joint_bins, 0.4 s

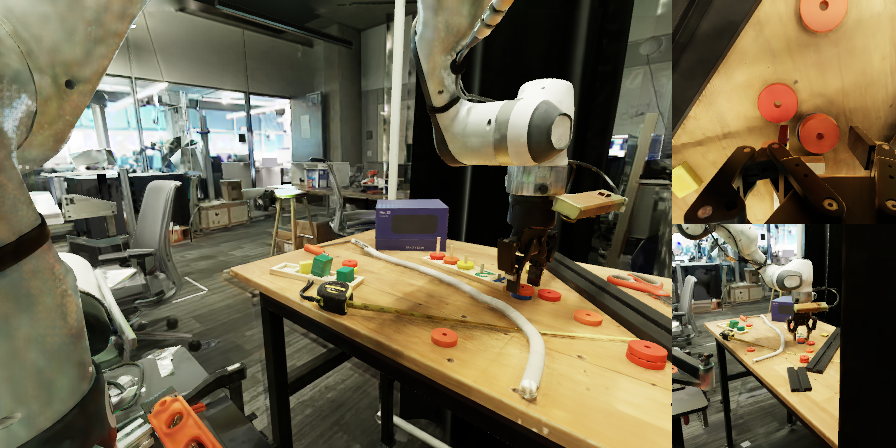R joints -16 39 12 -96 -9 135 -79, 681 -63 24, 0 0 -100, -98 20 0, 54. Camera 53 -282 267, 63 75 -21, 76 -64 -2

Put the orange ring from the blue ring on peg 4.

128 128 128 128 128 129 128 66
